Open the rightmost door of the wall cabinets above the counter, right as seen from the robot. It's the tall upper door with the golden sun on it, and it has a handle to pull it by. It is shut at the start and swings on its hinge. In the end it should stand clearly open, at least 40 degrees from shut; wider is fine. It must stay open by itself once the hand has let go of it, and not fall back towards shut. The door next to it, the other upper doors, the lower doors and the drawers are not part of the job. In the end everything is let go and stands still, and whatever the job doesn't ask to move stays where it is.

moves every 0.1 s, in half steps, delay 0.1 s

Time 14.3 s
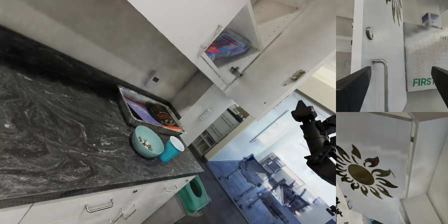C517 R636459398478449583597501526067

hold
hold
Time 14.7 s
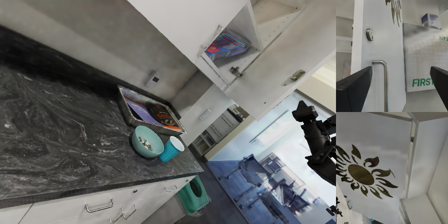C517 R636459398478449583597501526066

hold
hold
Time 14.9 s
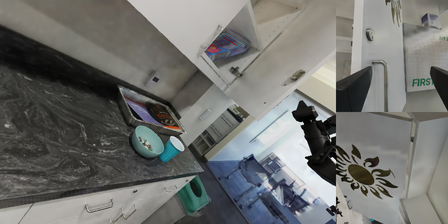C517 R636459398478449583597501526066

hold
hold
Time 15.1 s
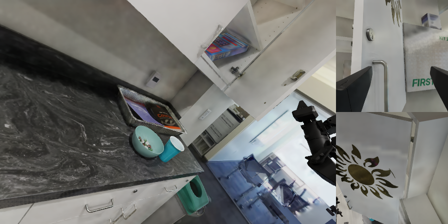C517 R636459398478449583597501526066

hold
hold
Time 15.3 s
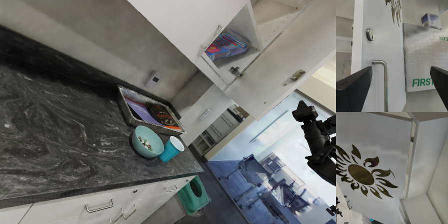C517 R636459398478449583597501526066

hold
hold
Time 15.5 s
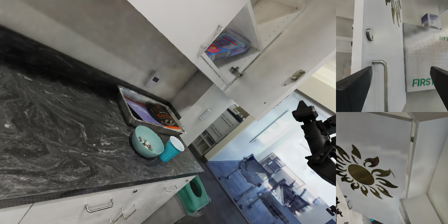C517 R636459398478449583597501526066

hold
hold
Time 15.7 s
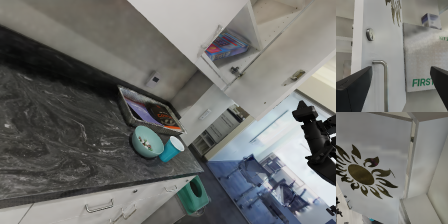C517 R636459398478449583597501526066

done
